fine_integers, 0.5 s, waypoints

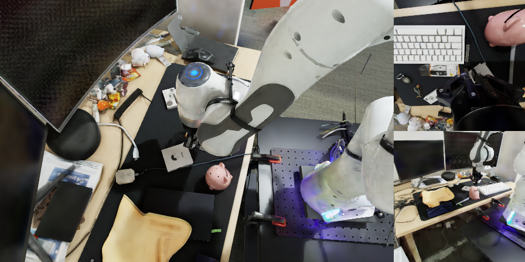R 423 -137 72, 0 -1 -100, 30 95 -1, 17. Camera 396 226 839, 3 -46 -89, -100 -6 0
42256,-13660,7153,-4761,-31041,178,1746

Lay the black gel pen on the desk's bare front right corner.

42367,-14045,1488,-4965,-31027,5,1834
